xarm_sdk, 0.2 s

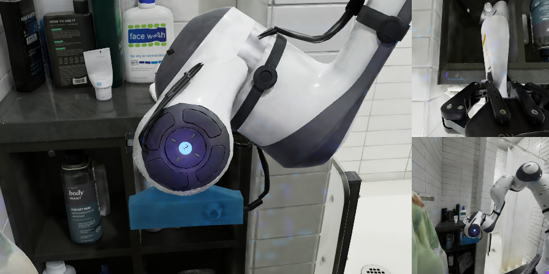R 540 336 276, 87 -19 -46, 22 97 2, 24. Camera -39 474 599, 84 -28 -47, -31 -95 0
arm.set_servo_cartesian([539.7, 335.6, 275.9, 177.2, 62.5, 164.5])
arm.set_gripper_position(228)

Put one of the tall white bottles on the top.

arm.set_servo_cartesian([531.6, 328.3, 359.8, 180.2, 62.1, 176.7])
arm.set_gripper_position(0)
